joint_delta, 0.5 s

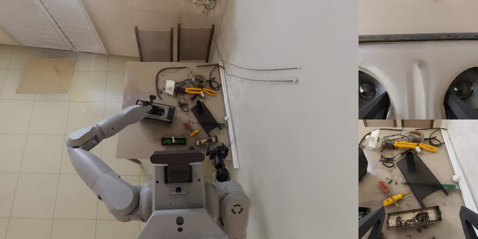R joints 57 -4 -6 146 -6 -23 0, 297 -247 247, 92 1 -40, 1 -100 0, 89. L joints 66 48 -95 -95 117 39 -46, 594 184 121, 28 -6 -96, -24 -97 -1, 61. Camera 72 9 1413, 33 -2 -95, -2 -100 1

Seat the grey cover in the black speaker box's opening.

L492505499494479485511480
